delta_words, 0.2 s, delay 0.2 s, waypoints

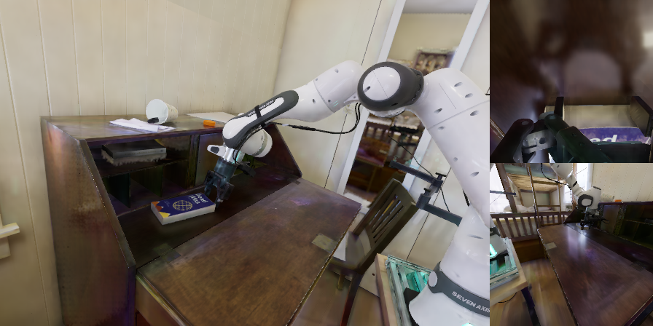R -58 444 789, -27 94 -22, 64 0 -77, 70. Camera 448, 5 33 94, 99 -16 0

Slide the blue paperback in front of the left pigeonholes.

R right 2 up 2 away 3 tipaway 0 open 1
